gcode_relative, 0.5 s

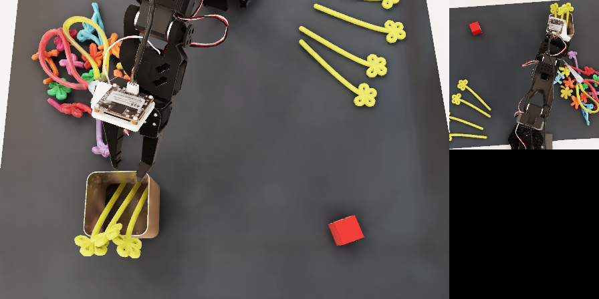R 296 -93 115, 75 -25 -61, -29 -96 4, 23. Camera 385 14 561, -24 -1 -97, -4 100 0

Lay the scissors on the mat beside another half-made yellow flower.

G91 G1 X-22.4 Y-7.1 Z-6.4 A13.8 B6.8 C-13.0 S24.9
